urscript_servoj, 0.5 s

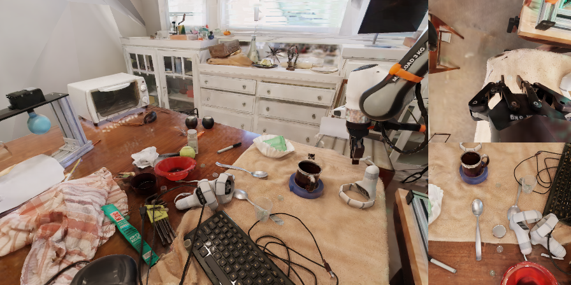R joints -57 10 9 -149 -26 151 -34, 261 -303 36, -21 -4 -98, -18 98 0, 35. Camera 381 537 512, 45 -73 -52, -85 -52 -1
servoj([-0.9871, 0.1824, 0.1587, -2.5973, -0.4527, 2.6361, -0.5966])
rq_move(148)

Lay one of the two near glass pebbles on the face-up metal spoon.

servoj([-0.9751, 0.2336, 0.1383, -2.5932, -0.4974, 2.6797, -0.5535])
rq_move(150)
